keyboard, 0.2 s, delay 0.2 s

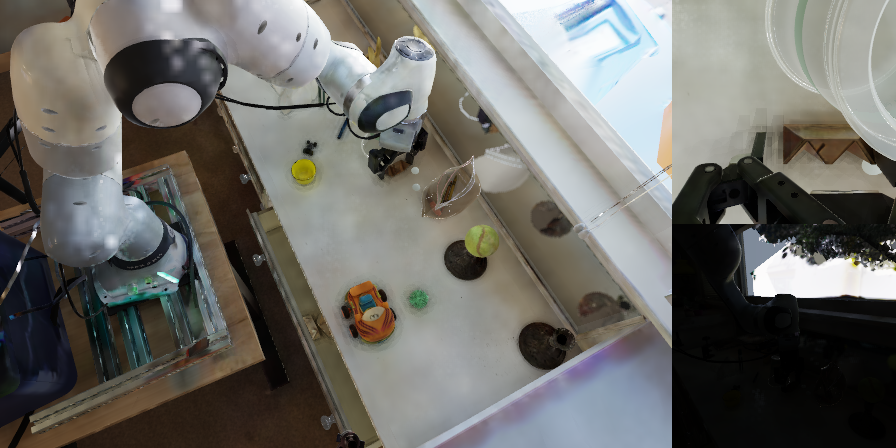R 142 864 527, 2 100 -8, 87 2 50, 79. Camera 877, 0 91 40, 100 0 0

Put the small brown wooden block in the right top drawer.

> x40
